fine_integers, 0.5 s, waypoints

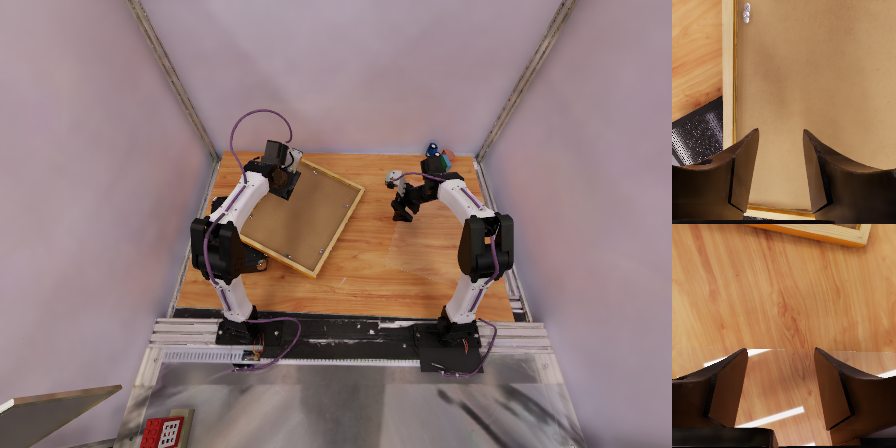R 401 -175 105, 22 65 -73, 96 -29 2, 69. L 442 229 155, 55 -1 -83, -36 -91 -22, 45. Camera -167 14 959, 51 2 -86, 1 -100 -2
40098,-17527,10467,-20698,-15421,-8417,6926,44158,22857,15452,-28332,6337,-8628,4539

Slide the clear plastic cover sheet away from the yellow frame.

30803,-12921,3717,-24565,-18112,-1463,7030,45015,33937,13424,-29562,6772,-4386,4184
